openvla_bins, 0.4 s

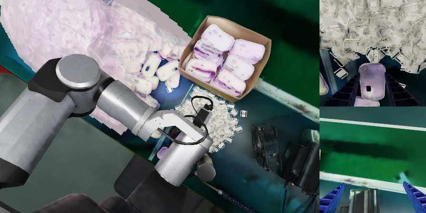R 463 121 427, 41 -76 51, 91 35 -20, 103. L 100 111 729, 20 2 98, 86 48 -18, 47. Camera 754, -19 -1 -98

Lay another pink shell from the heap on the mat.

128 128 128 128 128 128 255 128 128 128 128 128 127 146
